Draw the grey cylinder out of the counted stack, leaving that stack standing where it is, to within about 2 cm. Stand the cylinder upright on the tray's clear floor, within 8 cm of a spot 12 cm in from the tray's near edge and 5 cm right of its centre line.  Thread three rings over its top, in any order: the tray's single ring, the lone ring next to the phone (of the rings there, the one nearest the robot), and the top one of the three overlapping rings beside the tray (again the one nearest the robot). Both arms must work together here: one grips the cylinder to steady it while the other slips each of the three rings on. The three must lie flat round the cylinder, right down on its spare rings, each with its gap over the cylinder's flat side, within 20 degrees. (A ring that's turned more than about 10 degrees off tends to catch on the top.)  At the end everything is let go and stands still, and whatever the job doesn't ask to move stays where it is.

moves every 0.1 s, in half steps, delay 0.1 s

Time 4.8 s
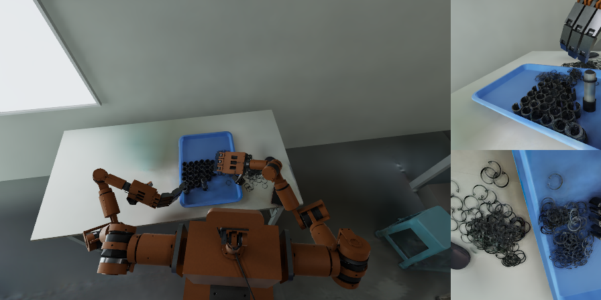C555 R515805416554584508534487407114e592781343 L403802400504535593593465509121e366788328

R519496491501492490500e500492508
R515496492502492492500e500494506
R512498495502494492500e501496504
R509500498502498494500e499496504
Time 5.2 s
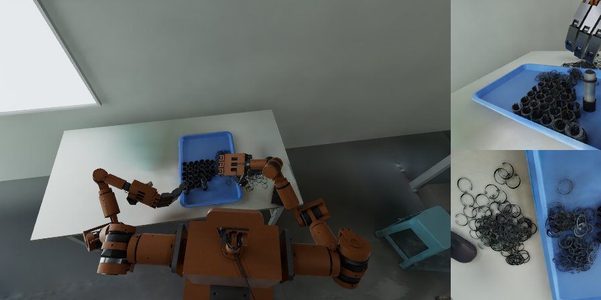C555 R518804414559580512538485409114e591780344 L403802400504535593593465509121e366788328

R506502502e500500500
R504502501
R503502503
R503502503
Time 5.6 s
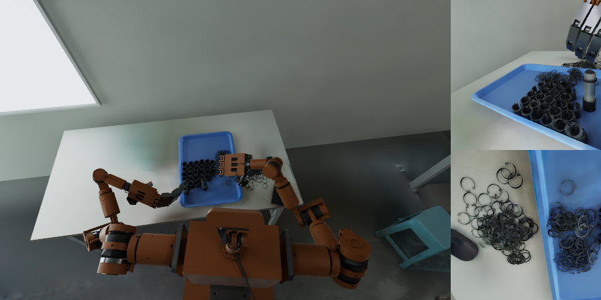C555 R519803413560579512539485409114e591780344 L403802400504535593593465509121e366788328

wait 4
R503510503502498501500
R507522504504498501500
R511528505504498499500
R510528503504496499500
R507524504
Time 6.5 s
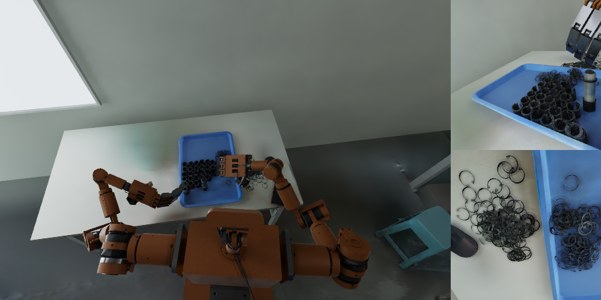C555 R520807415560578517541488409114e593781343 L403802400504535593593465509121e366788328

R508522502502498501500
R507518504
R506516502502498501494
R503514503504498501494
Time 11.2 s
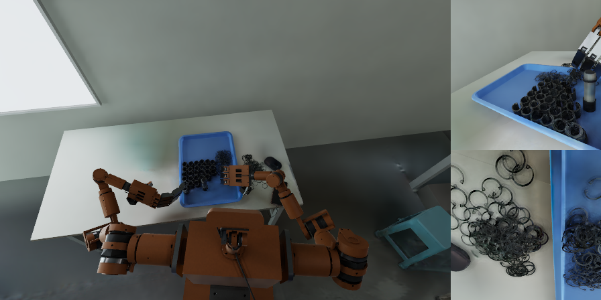C555 R525827414559577524544495410108e599790333 L403802400504535593593465509121e366788328

R501504498
R501504498501498498500
R501506498
R501504498
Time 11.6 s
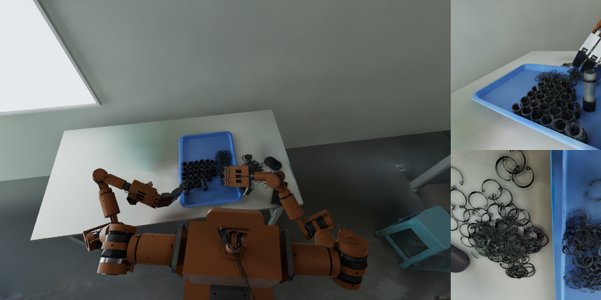C555 R526828414559577525545495411108e599790333 L403802400504535593593465509121e366788328

R501504498
hold
hold
hold
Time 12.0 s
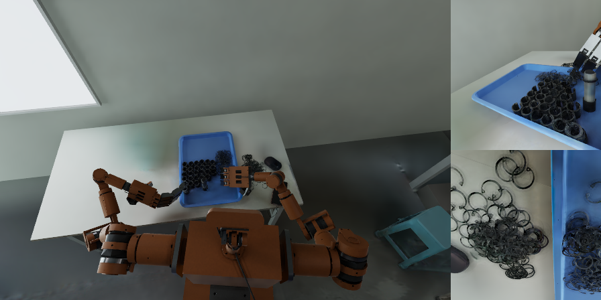C555 R526829414559577525545495411108e599790332 L403802400504535593593465509121e366788328

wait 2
R500502500
R502504501
R502504499
R504504499
R502502499
R500502500
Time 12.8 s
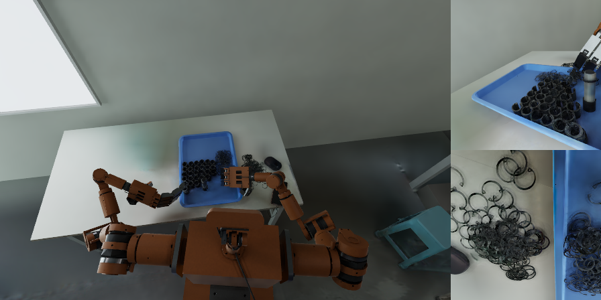C555 R526829414559577525545495411108e599790332 L403802400504535593593465509121e366788328

R500506500
R502506501
R500504500
R500504500
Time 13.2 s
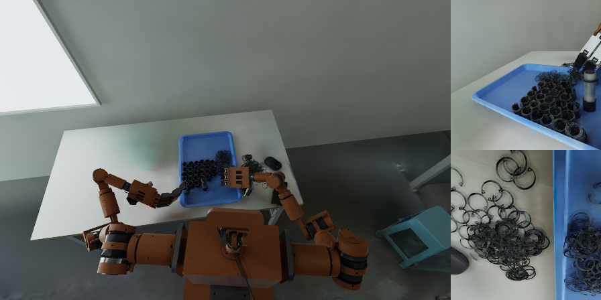C555 R526830414559577525545495411108e599790332 L403802400504535593593465509121e366788328

R500500500
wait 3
R500502500
R500504500
R497502489
R495502476
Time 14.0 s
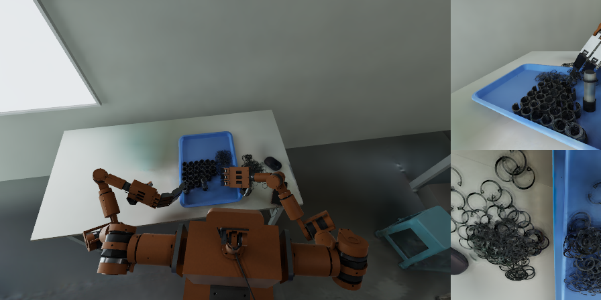C555 R526830414559577526545496411108e600791331 L403802400504535593593465509121e366788328

R494502469500498500500
R496502472
R498504485
R495502488500496500500
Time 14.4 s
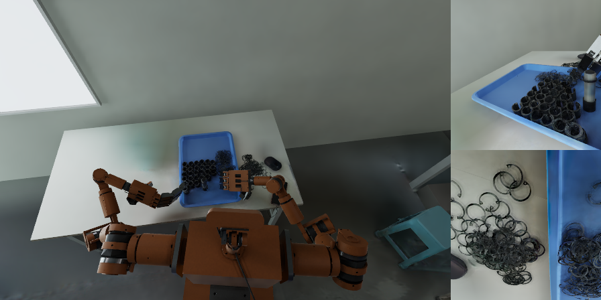C555 R525830409558577527546496411108e600793328 L403802400504535593593465509121e366788328

R492500485500492500500
R490502483500490500500
R490502485500492500500
R492500485498494499500
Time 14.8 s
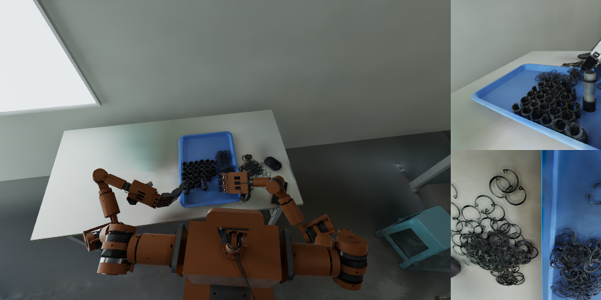C555 R523830406557577530551497414108e600793328 L403802400504535593593465509121e366788328

R494500486498494499500
R495502490
R494502492500496500500
R495500490500494500500
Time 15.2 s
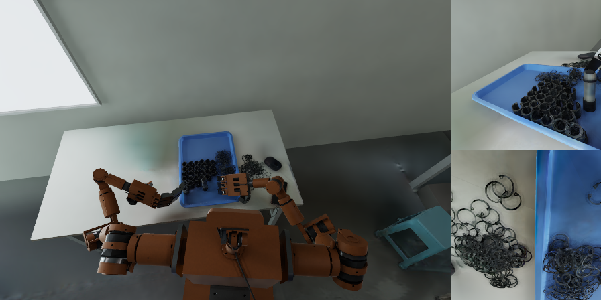C555 R522830404556577532554496416108e600793328 L403802400504535593593465509121e366788328

R495500490
R494502492500496500500
R495502495
R496502493500496500500
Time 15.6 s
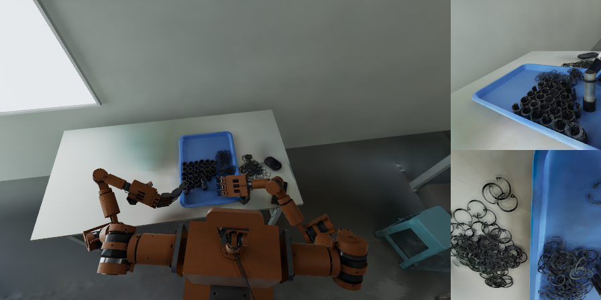C555 R521830402555576534556496417108e600793328 L403802400504535593593465509121e366788328

R498500493
R498500493498498499500
R497502495
R497502497500496500500
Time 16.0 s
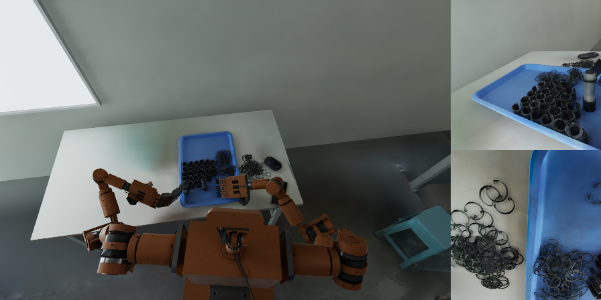C555 R520830401554577535558496419108e600793328 L403802400504535593593465509121e366788328

R497500495
R497500495
R497500495
R497500495500498500500
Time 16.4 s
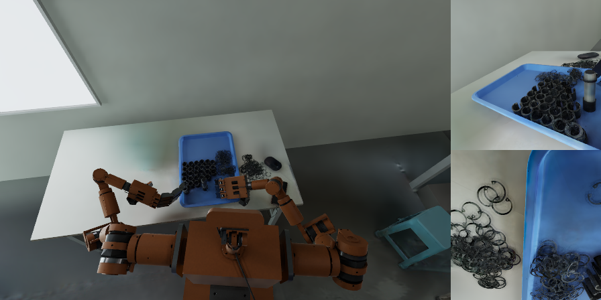C555 R520830400554577536559496420108e600793328 L403802400504535593593465509121e366788328

R497502495
R497502497500496500500
R497502495
R497500495
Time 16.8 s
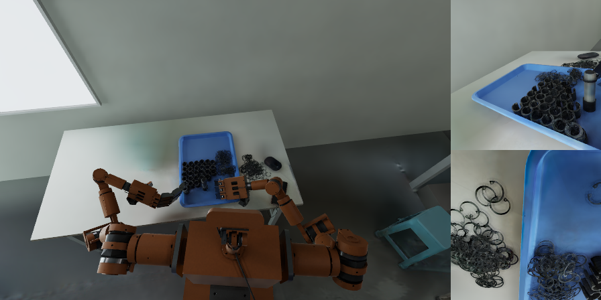C555 R519830399553576537561496421108e600793328 L403802400504535593593465509121e366788328

hold
hold
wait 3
R501494498
R500488500
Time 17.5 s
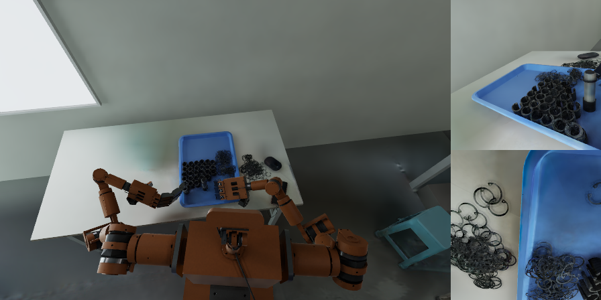C555 R519830399553577537561496421108e600793328 L403802400504535593593465509121e366788328

R500484500
R502482501
R493480494496514501500
R487478488494528500500
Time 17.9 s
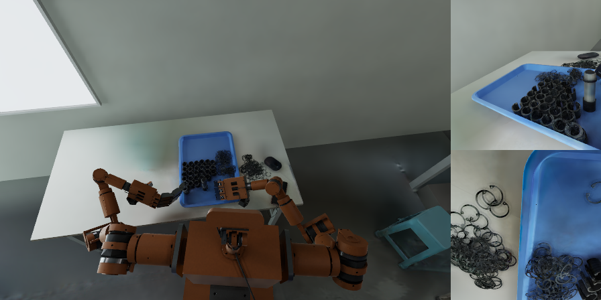C555 R519828397554577534559494420108e599793328 L403802400504535593593465509121e366788328

R485476485496534501500
R486478484496536501500
R485478485494534500500
R484476485494534498500
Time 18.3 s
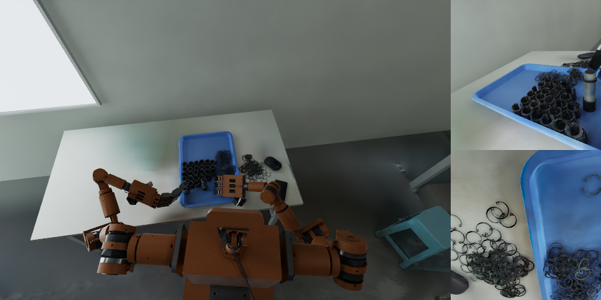C555 R516823394560579516538490408108e593795322 L403802400504535593593465509121e366788328

R484476483494534498500
R484476483496534501500
R492486491498520499500e486500492
R498496499e507500506
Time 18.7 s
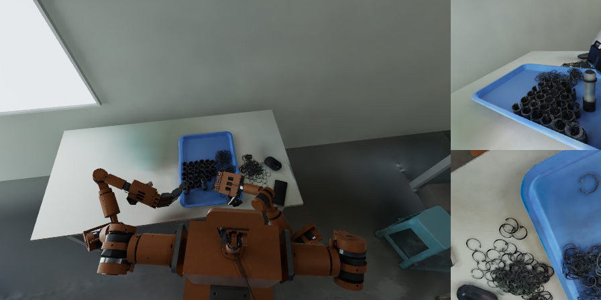C555 R513819391561579498515485402108e584796317 L403802400504535593593465509121e366788328

hold
hold
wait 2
R499508502
R499514504
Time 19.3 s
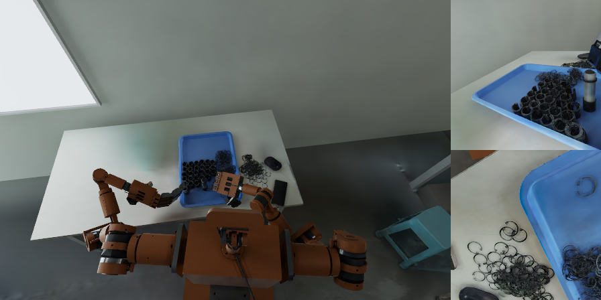C555 R512819390562579497514485402108e585796317 L403802400504535593593465509121e366788328

R501516504
R501514502e528502512
R499512502e530500517
R501512502
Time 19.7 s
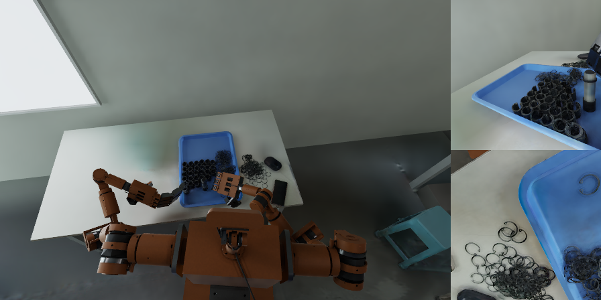C555 R512822391562579497514485402108e587796318 L403802400504535593593465509121e366788328

R501510504
R501510502
R499508502
R499508502e516500509
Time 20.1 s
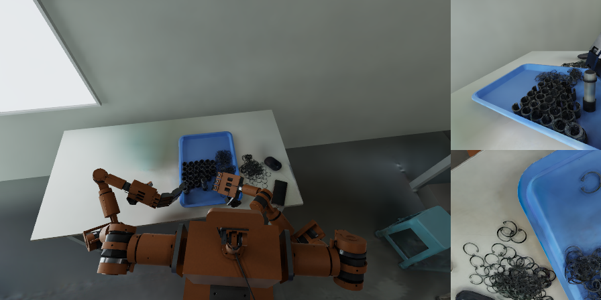C555 R512823392562579497514485402108e589796319 L403802400504535593593465509121e366788328

R499508502e518500509
R501506502
R500504500
R500504500
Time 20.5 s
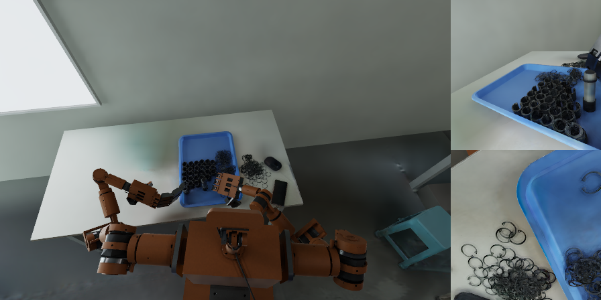C555 R512825392562579497514485402108e591796320 L403802400504535593593465509121e366788328

R499506502
R499506502
R500504500e512500508
R500504500e514500508
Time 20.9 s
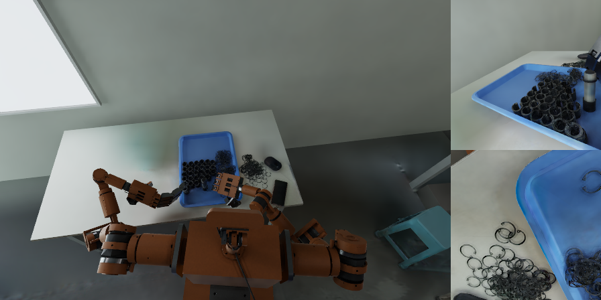C555 R512826392562579497514485402108e592796320 L403802400504535593593465509121e366788328

R499504502
R499504502
R500504500
R500506500
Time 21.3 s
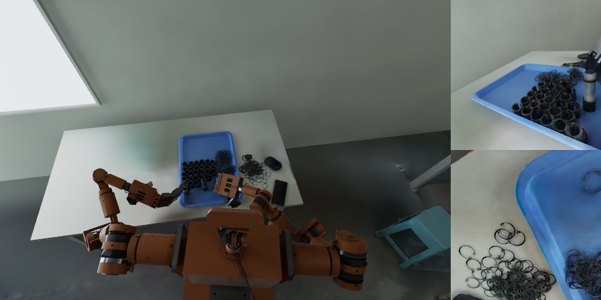C555 R512827393562579497514485402108e593796321 L403802400504535593593465509121e366788328

R500506500
hold
hold
hold
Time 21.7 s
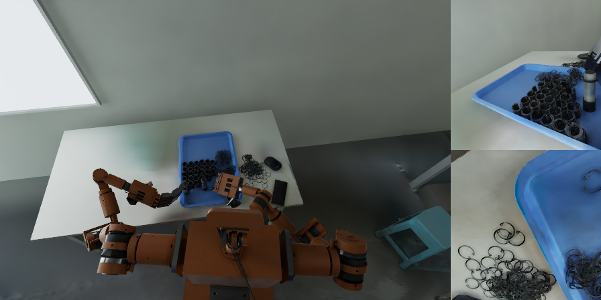C555 R512827393562579497514485402108e593796321 L403802400504535593593465509121e366788328

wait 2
R501500498
R503502497
R503502497
R504502495
R502502494
R503502497
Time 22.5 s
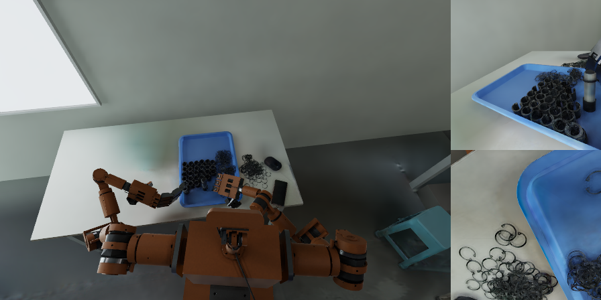C555 R513828392562579497514485402108e594796320 L403802400504535593593465509121e366788328

R503502497
R501504498
R501504498
R500504500
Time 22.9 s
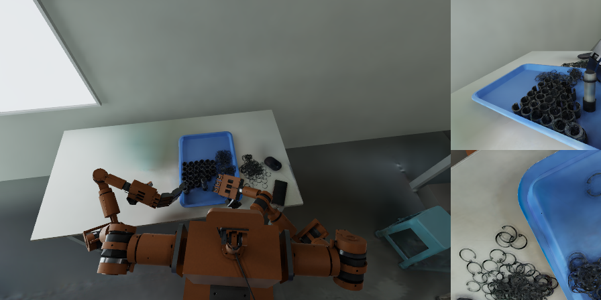C555 R513828391562579497514485402108e594797319 L403802400504535593593465509121e366788328

R500504500
R500504500
R501504498
R501504498
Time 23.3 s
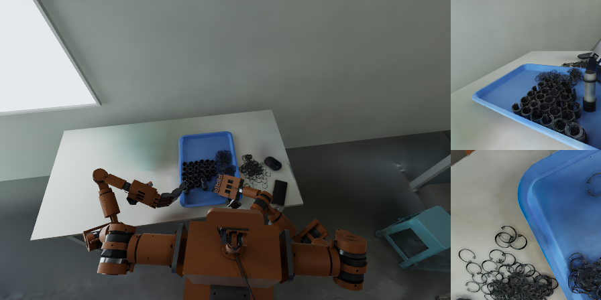C555 R513829392562579497514485402108e594797319 L403802400504535593593465509121e366788328

R500504500
R500504500
R500504500
R500506500
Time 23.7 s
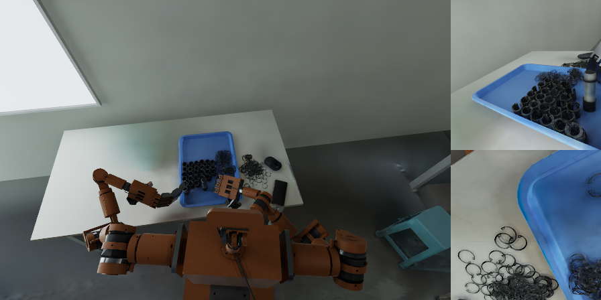C555 R513830392561579497514485402108e594797319 L403802400504535593593465509121e366788328

R500504500
R500500500
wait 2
R500498500
R500494500
R500494500
